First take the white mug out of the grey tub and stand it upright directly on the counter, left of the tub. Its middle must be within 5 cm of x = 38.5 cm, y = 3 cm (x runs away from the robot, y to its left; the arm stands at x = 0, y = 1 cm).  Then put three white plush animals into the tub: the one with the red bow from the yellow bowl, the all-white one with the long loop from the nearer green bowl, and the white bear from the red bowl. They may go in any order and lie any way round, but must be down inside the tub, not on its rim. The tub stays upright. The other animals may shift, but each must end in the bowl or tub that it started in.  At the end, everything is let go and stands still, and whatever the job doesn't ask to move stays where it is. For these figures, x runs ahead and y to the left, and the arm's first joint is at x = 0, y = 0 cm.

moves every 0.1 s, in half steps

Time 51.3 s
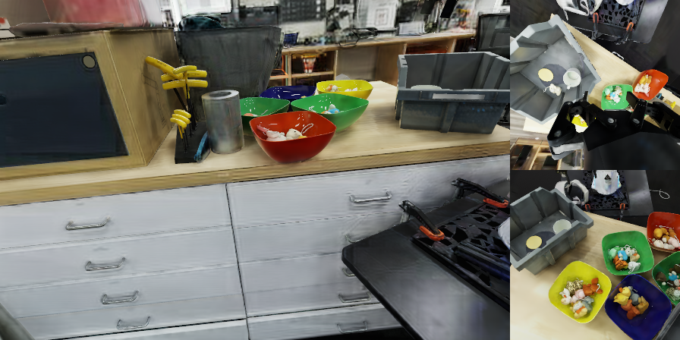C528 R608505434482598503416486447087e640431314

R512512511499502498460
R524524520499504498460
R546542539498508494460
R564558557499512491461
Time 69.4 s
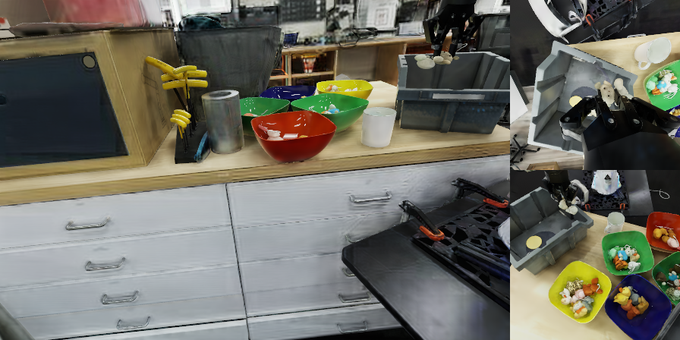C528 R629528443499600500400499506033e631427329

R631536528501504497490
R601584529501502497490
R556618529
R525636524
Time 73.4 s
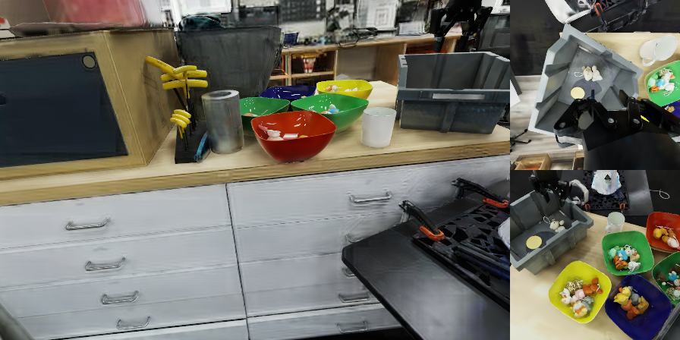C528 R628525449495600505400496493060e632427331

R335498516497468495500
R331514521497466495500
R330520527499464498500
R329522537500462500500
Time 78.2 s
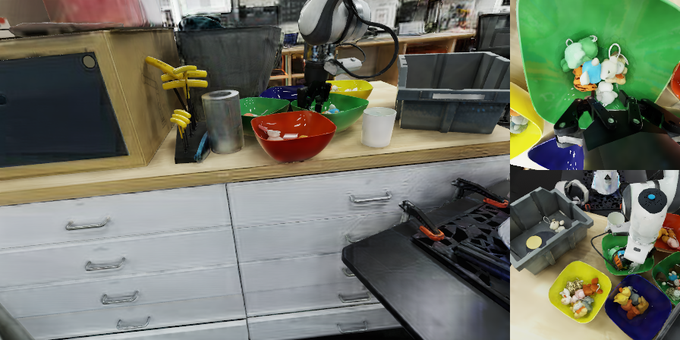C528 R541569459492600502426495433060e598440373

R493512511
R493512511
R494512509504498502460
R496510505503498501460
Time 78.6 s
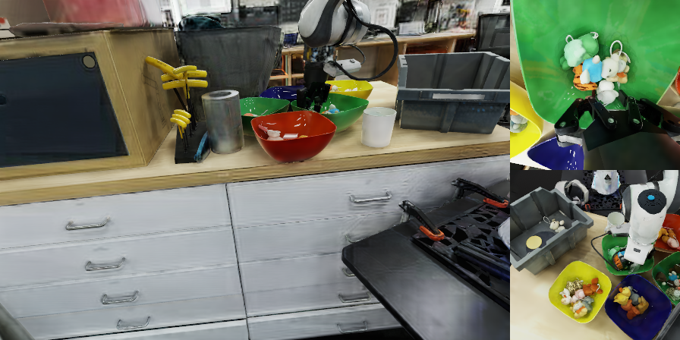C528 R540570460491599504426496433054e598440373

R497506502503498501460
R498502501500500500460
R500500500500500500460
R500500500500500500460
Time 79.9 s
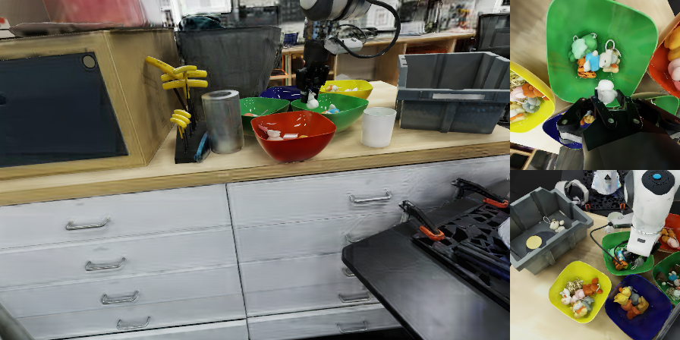C528 R540552461488599505427495432047e603435366

R600330475497498492490
R638356475496498490490
R663380473498496489490
R680408471498496489490
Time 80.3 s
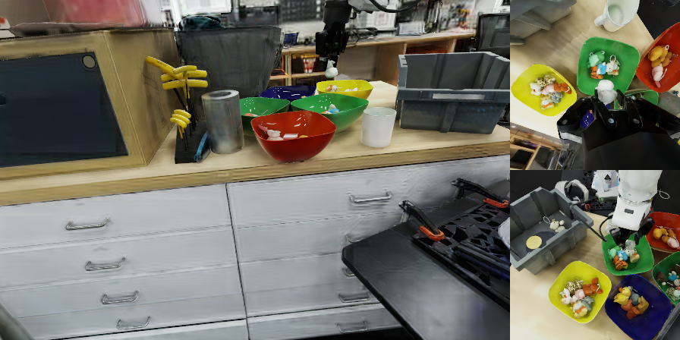C528 R556530461489599505427495432047e613430355

R690426468495496489490
R690434463495496489490
R688434464495496489490
R685434464496496490490
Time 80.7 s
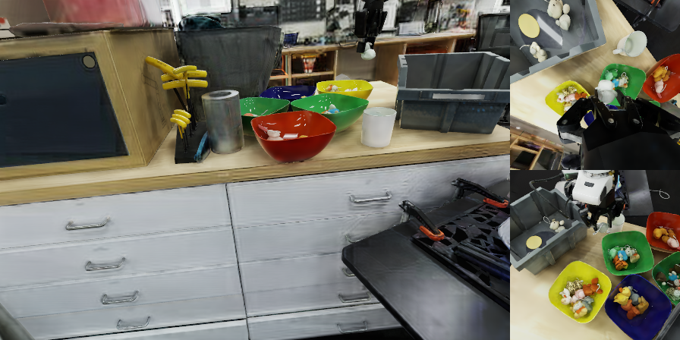C528 R579522460492600503428496431047e621427348

R684432462496496490490
R684436462496496490490
R684438462496496490490
R675480463496496490490
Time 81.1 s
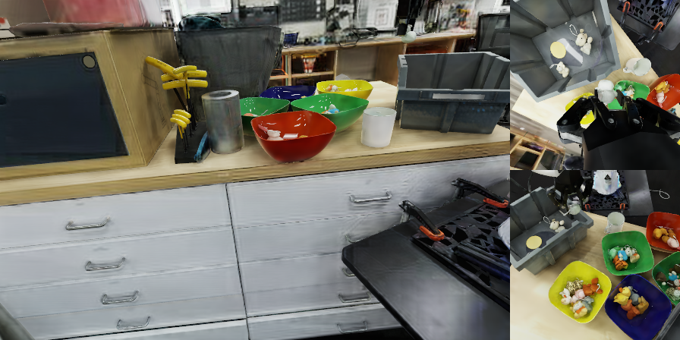C528 R608512458494600502430498429047e628426340

R666518466496496490490
R620584469495498489490
R580632473495498489490
R540660482496498490490
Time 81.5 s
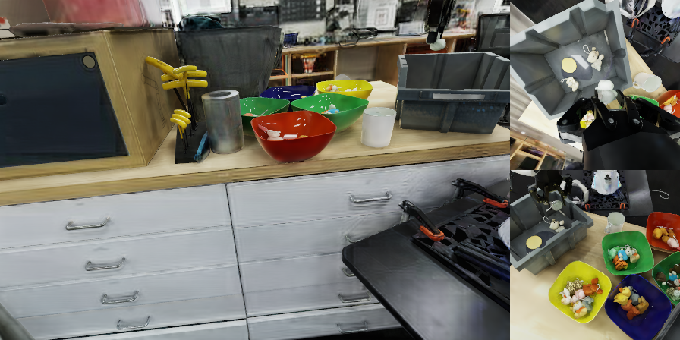C528 R624522455497600501430498429047e630427339

R520672487497496492490
R516662492497498492490
R515650493
R511628495
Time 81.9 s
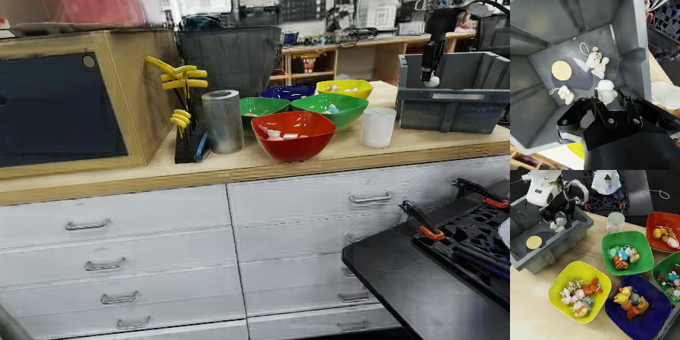C528 R626544454500600500431499428047e627427347

R510612496
R508594497
R506582498
R506564498
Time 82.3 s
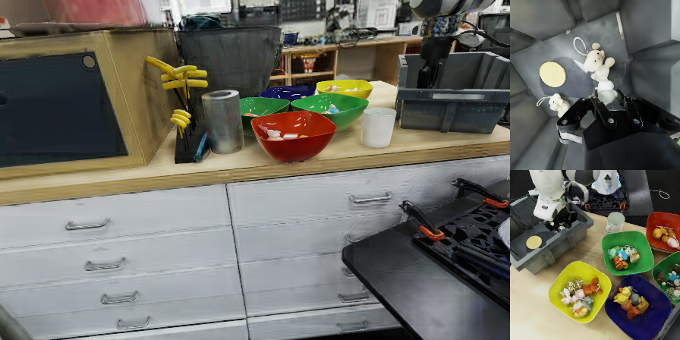C528 R626560454500600499431500428047e624429356

R505552497
R506540491
R507530489
R506514494
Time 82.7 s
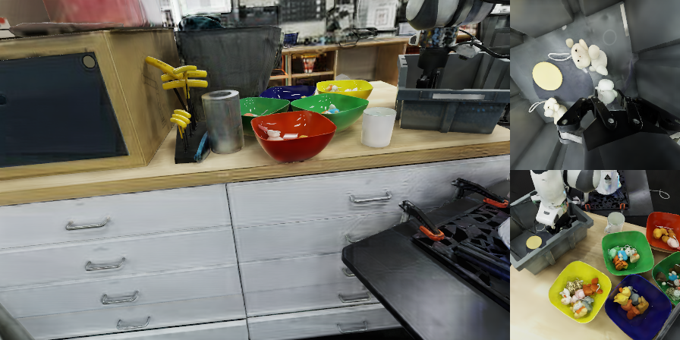C528 R626567454500600499431500428046e622430361

R504502495
R502496496501500502518
R502496496501500502518
R502496496501500502518
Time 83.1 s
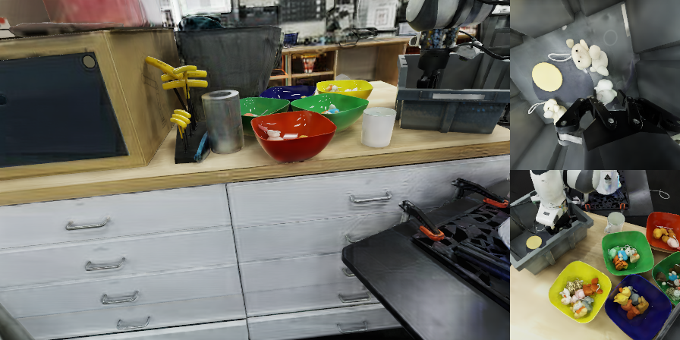C528 R627567454500600499431500428052e622431361

R500496496501500502512
R497496495
R495496496
R497496495
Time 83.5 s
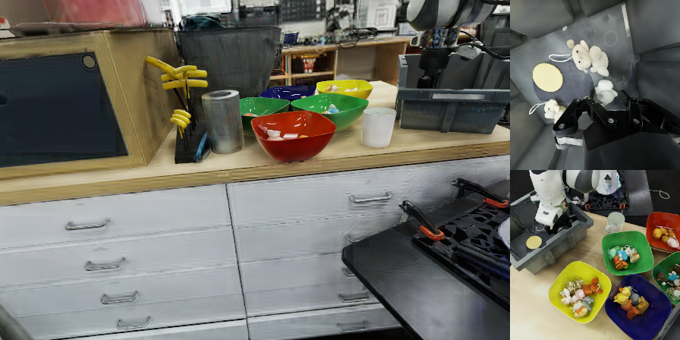C528 R627567454500600499431500428064e622431361

R498496497
hold
hold
hold
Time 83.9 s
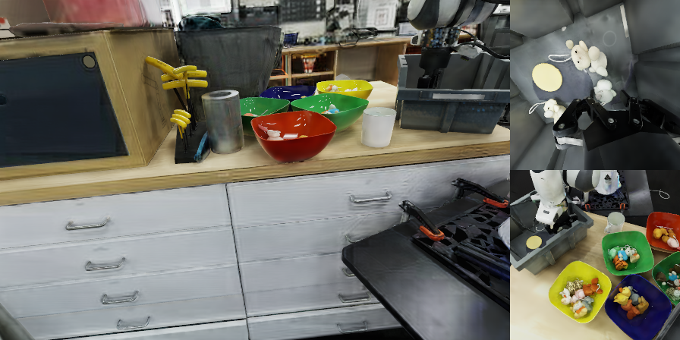C528 R627566454500600500431499428064e622430360

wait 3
R500482500
R500464500
R500430500
R502400496
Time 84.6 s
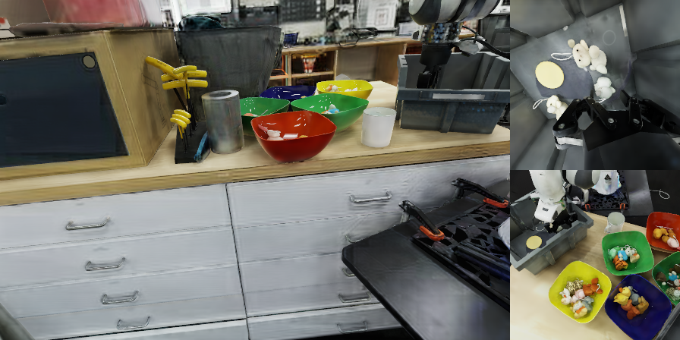C528 R626564455499600501431500427064e623430358

R504364495
R508340495497504495500
R508322497498524494500
R506316501500542493500
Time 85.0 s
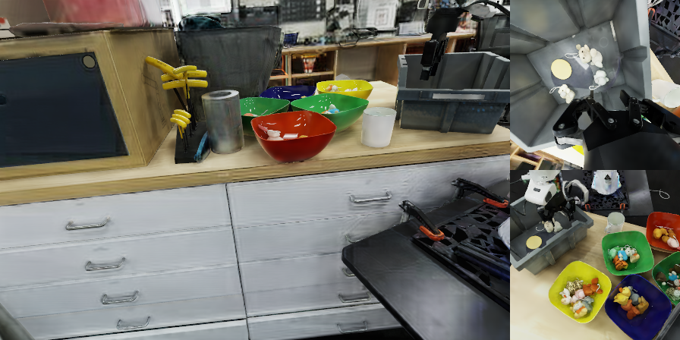C528 R625540455496600502429499430064e628427345

R484338534503564493500
R463364566503580493500
R444428599502594492500
R432484621501602490500
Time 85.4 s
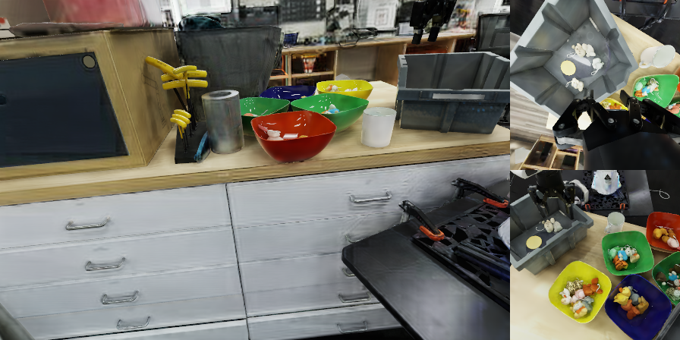C528 R619519463496600509408500461064e628427341

R426530634499606491500
R424556645500606493500
R424564652503608493500
R425564654506608494500
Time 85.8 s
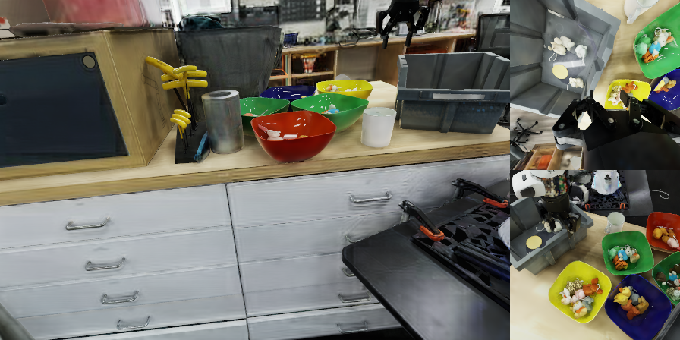C528 R607524480502599511401500512064e620430357

R421560656507608496500
R420560657507606496500
R425562651507594496500
R430568644504584495500
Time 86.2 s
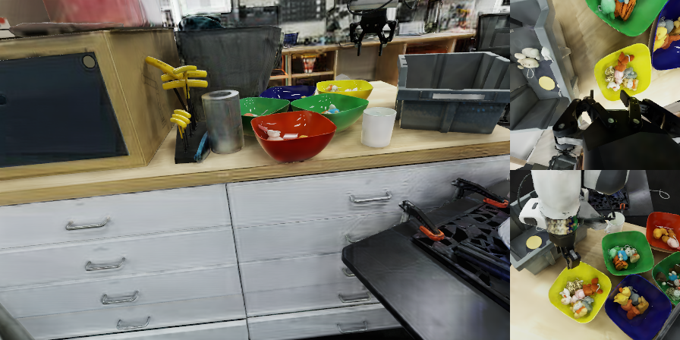C528 R595531499507599514418497557064e611438374

R448582620501568494500
R464592601500558496500
R484594572497544495500
R497592552497534495500
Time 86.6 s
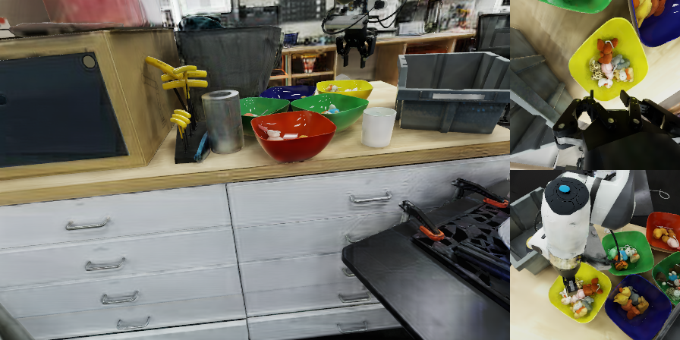C528 R590542511510598514435496576064e604448387

R504580536495522496500
R504568526498514497500
R503546519498510497500
R502532515499508498500
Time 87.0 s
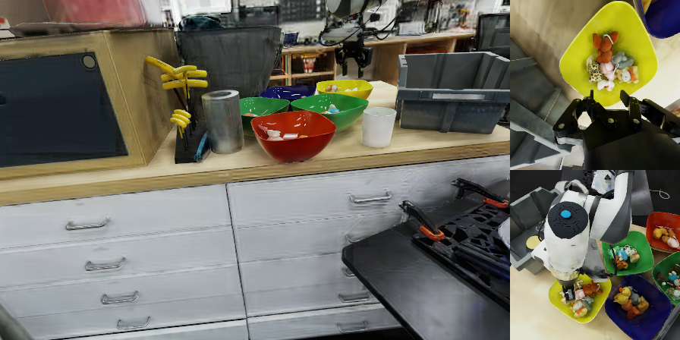C528 R590550514512598512439498579064e602453391

R500522512499508498500
R500518512499508498500
R501518509499508498500
R501520509499508498500
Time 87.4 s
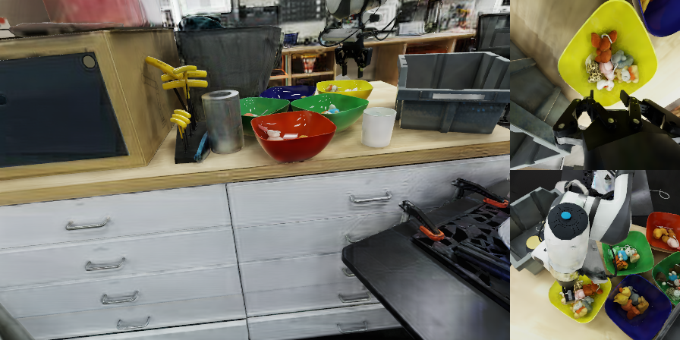C528 R590550514512598513440497580064e601453392

R503518508497506499500
R502514506
R502508503
hold
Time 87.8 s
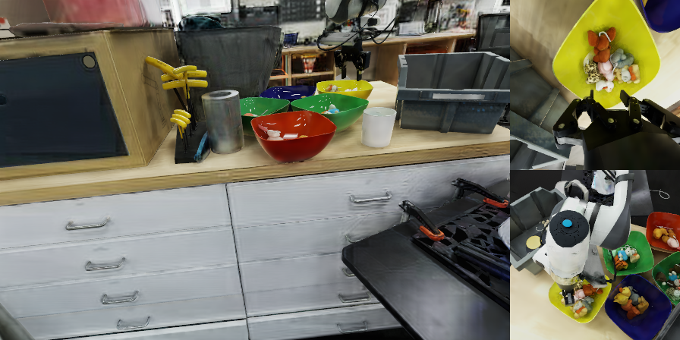C528 R590553516513598512441498581064e601455393

R502496496
R501494494
R501496494
R498498494
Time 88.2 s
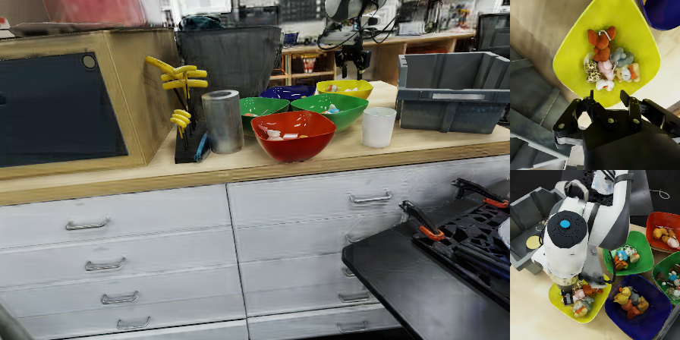C528 R590552516513598512442498581064e601456393

R498500494
R497500495
R497500495
R498500497
R498500497
hold
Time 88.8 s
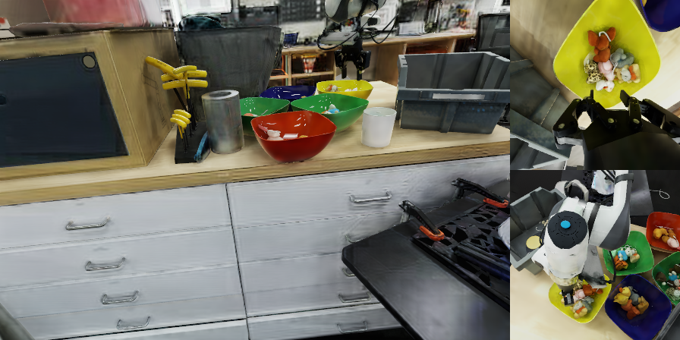C528 R590553516513599511442498581064e601456394

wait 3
R499516503499496498500
R499536510499492498500
R503556512499490498500
R506572517499490498500
R508574521501492497500
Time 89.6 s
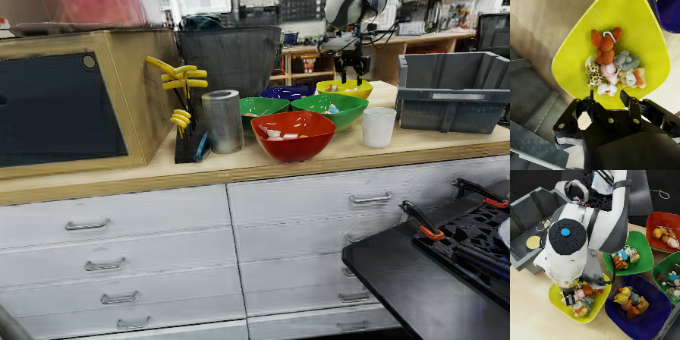C528 R591558515513599509439501579064e601458395

R507570526503494498500
R504558526506496498500
R503548527506496498500
R499532524506496501500
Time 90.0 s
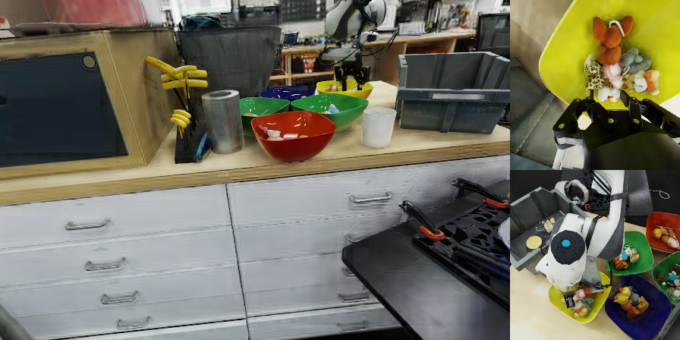C528 R592566516514599509438502579064e600461398

R498522520
R497512521
R498508520
R497508521
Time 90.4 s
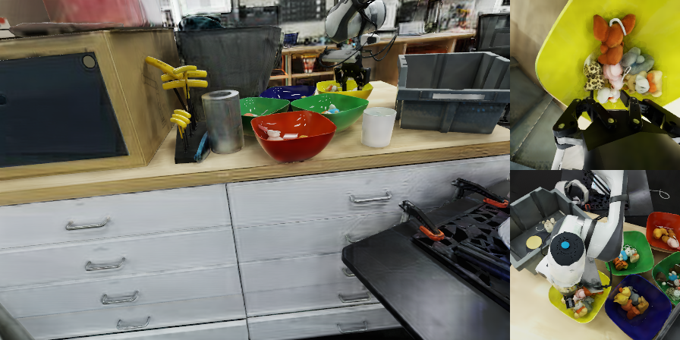C528 R592567516513599509438501579064e600462398

R497508521
R497508518504498500460
R500508514503500498460
R501506509502500499460
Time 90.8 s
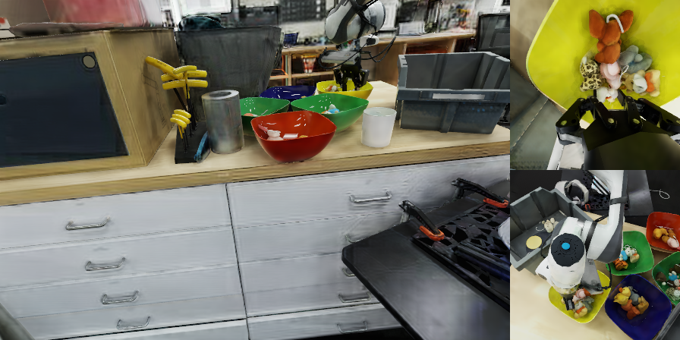C528 R591568518513599511437500578049e600463399

R502502506502500499460
R502502503500500500460
R503500501500500500460
R503500501499500498460
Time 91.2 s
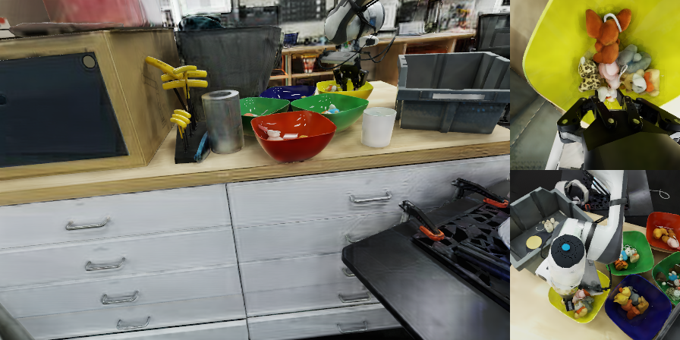C528 R591568518513599511437499578046e600463399

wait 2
R503500498
R502498496
R504498495
R504498495
R502498496
R502500496
R501500494
R501500494
R501500497
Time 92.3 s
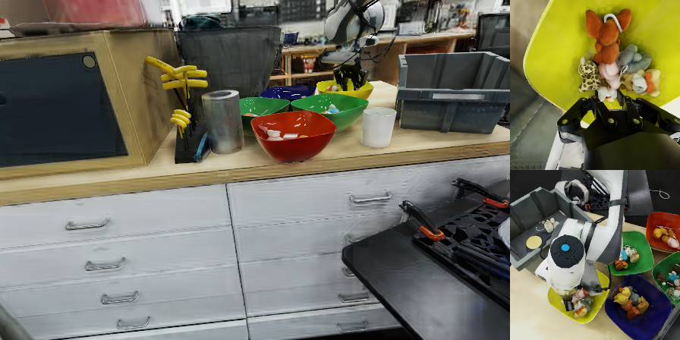C528 R591568518513599511437500578045e600464399

hold
hold
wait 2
R496480498
R495460496
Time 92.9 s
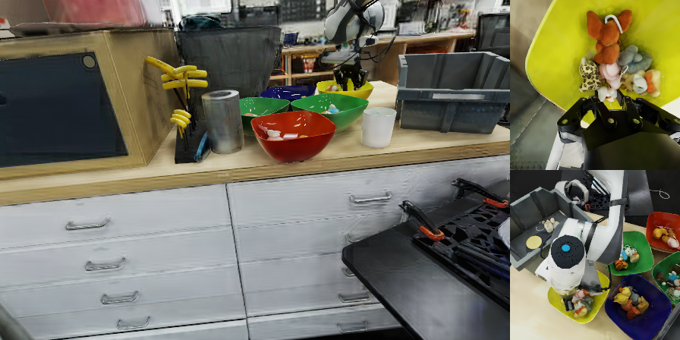C528 R592568518514598510437500578045e600463399

R490428492
R485398488
R487362475
R489340464499498503490
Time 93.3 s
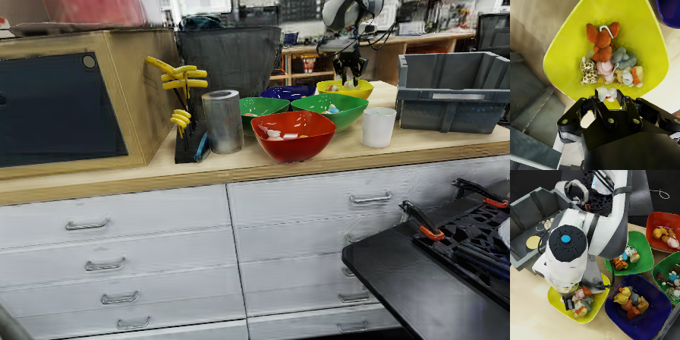C528 R590555518514598511437500578045e600459396

R518334442498494504490
R542340421496492505490
R581372397494490506490
R606404376493488507490
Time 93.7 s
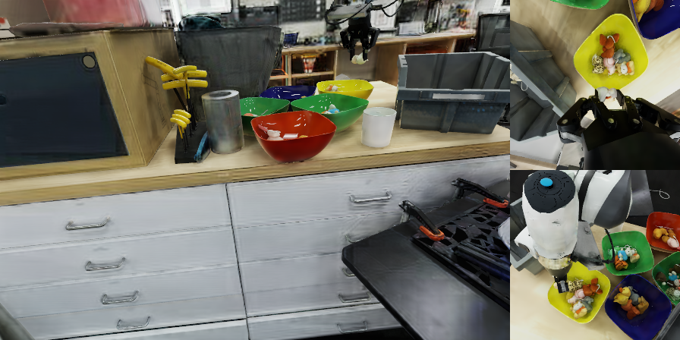C528 R596533511512599509435501576045e605448387

R622434359493484507490
R626450352492482510490
R627458349493482511490
R622458349493482511490
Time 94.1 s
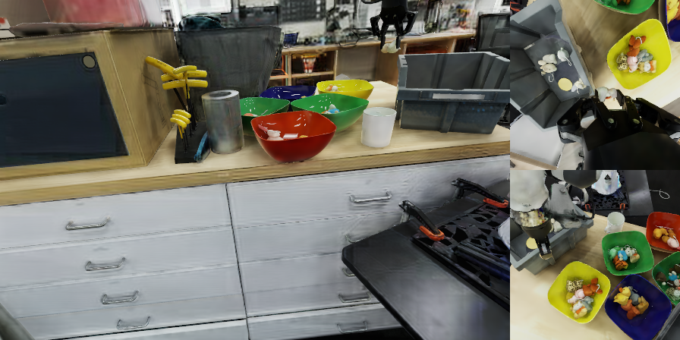C528 R616525494508600505430502571045e615436373

R621464350495482510490
R619468351495482510490
R606516364496482509490
R593560377498482508490
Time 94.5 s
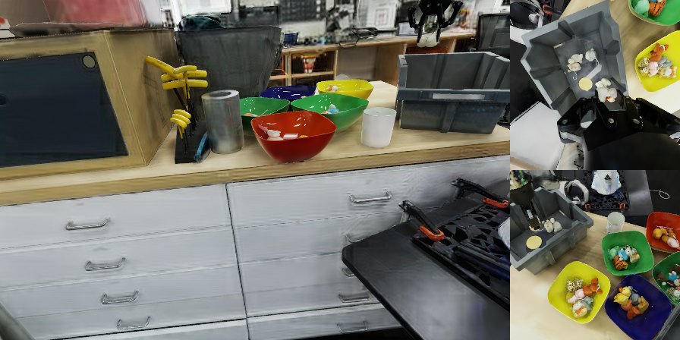C528 R634521479503600501425502567045e623430360

R558610412499486506490
R527642445502488503490
R503650475504492502490
R490648492506494501490
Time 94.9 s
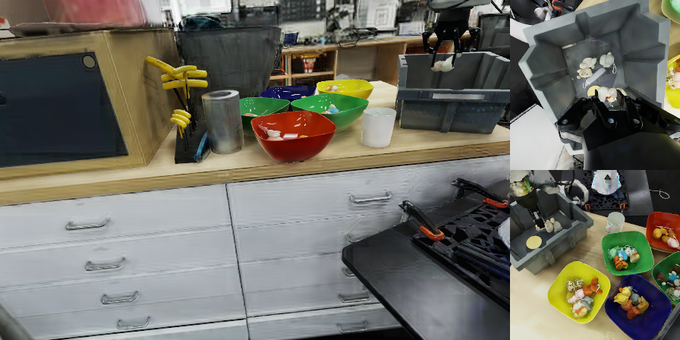C528 R642541467501600497421502562045e625430358

R491632501506496501490
R494620506506498501490
R495600508507500503490
R495584508508500502490
